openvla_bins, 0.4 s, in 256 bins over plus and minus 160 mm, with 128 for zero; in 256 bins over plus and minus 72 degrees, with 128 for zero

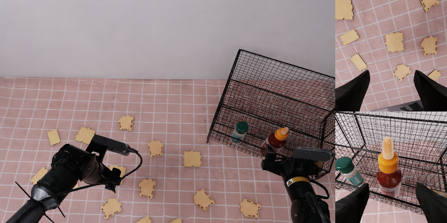R 322 110 836, 6 -49 87, 100 9 -2, 73. L -184 176 813, 1 35 94, 95 29 -12, 71. Camera 939, 1 -47 -88

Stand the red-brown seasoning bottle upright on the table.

129 114 153 128 128 128 186 190 152 179 117 124 124 178
